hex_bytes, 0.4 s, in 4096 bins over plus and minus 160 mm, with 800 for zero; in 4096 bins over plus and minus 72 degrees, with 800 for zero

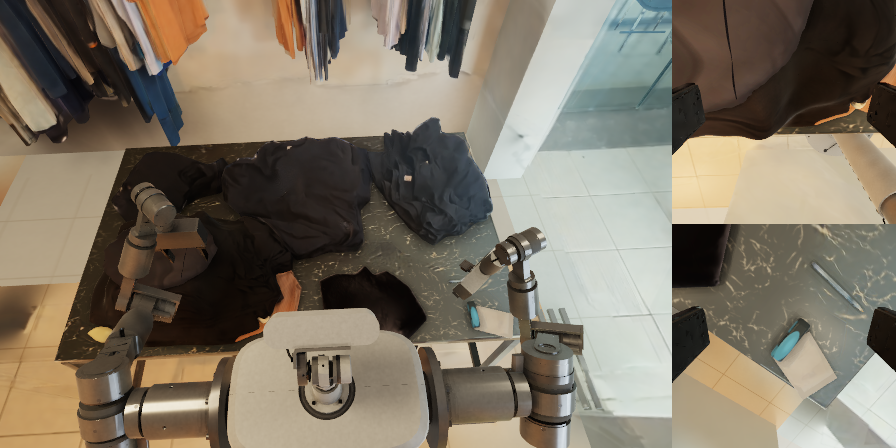R 384 1160 567, -1 97 23, 74 -15 66, 94. L -464 1076 620, 2 100 3, 100 -2 5, 94. Camera 1387, -2 83 56, 100 2 0

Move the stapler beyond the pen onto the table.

75280A92080E7C58B06B58128077EB800800800011
